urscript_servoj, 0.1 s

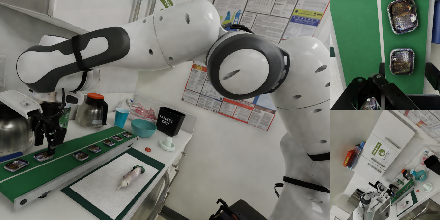R joints 52 51 -21 -74 18 121 93, 595 446 83, -1 0 -100, 92 39 -1, 63. Camera 35 532 432, 69 -69 -23, -63 -72 29
servoj([0.8989, 0.8832, -0.3682, -1.2958, 0.3223, 2.1120, 1.6311])
rq_move(72)

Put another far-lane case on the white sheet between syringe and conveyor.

servoj([0.9016, 0.9005, -0.3650, -1.3048, 0.3233, 2.1463, 1.6174])
rq_move(74)
